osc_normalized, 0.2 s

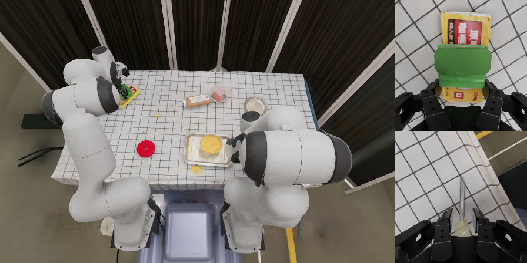R 256 -299 56, -18 -19 -96, -86 51 6, 30. L 645 416 53, -1 0 -100, -56 -83 1, 60. Camera -155 -32 1107, 47 0 -88, 2 -100 1

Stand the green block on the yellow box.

[-0.002, 0.003, -0.088, -0.003, -0.002, 0.002, 0.30, -0.006, -0.005, 0.006, 0.000, 0.000, 0.000, -1.00]
